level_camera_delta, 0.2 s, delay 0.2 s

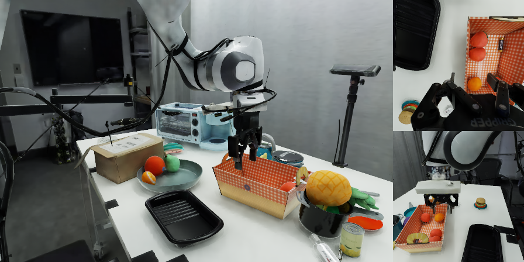R 138 278 672, 2 100 2, 68 -3 73, 74. Camera 421, -1 25 97, 100 2 0

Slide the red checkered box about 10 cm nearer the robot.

R490501498502500498499
